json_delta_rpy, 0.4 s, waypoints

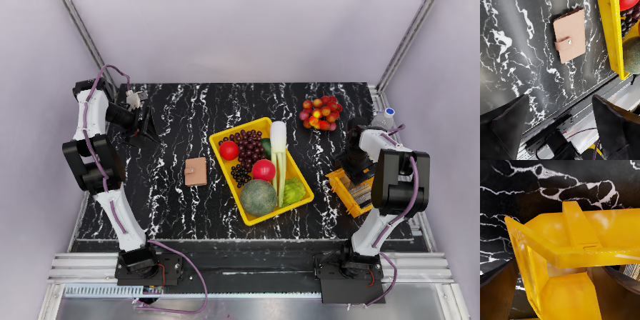R 301 -349 29, 3 -26 -97, -91 -42 8, 78. L 366 321 160, 10 -58 -81, -11 -82 57, 72. Camera -172 14 963, 50 1 -86, 0 -100 -1

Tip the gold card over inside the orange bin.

{"right": {"position": {"x": 4.8, "y": 2.6, "z": 21.9}, "rotation": {"roll": 0.9, "pitch": -2.2, "yaw": 1.1}}, "left": {"position": {"x": 0.0, "y": -0.3, "z": 0.2}, "rotation": {"roll": -0.1, "pitch": 0.0, "yaw": 0.0}, "grip": 0.81}}
